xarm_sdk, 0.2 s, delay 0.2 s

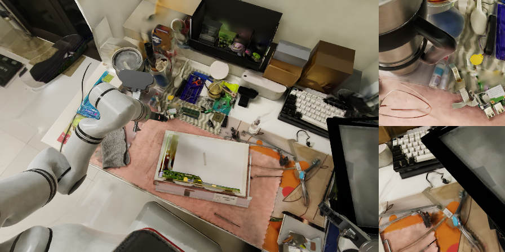R 342 -298 197, 49 11 -87, -6 -99 -16, 52. L 364 278 82, 35 6 -93, 31 -95 6, 54. Camera 159 16 752, 33 20 -92, 52 -86 0
right.set_servo_cartesian([341.6, -298.3, 197.1, -169.8, -28.2, -8.2])
right.set_gripper_position(716)
left.set_servo_cartesian([364.4, 278.3, 81.7, 176.5, -20.7, 19.5])
left.set_gripper_position(738)

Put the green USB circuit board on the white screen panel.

right.set_servo_cartesian([322.3, -295.1, 187.5, -171.3, -19.6, -11.2])
right.set_gripper_position(713)
left.set_servo_cartesian([371.4, 266.9, 75.2, 177.2, -17.8, 25.3])
left.set_gripper_position(729)
